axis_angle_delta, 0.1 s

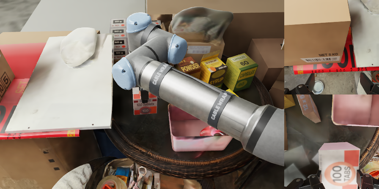R 620 22 185, -1 -3 -100, -100 -10 1, 62. L 371 546 452, 49 4 -87, 2 -100 -3, 88. Camera -4 7 848, 69 2 -73, 1 -100 -2

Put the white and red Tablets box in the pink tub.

right position: -0.8 -6.2 4.8; rotation: 0.01 -0.02 1.00 19.6; gripper: 2.2
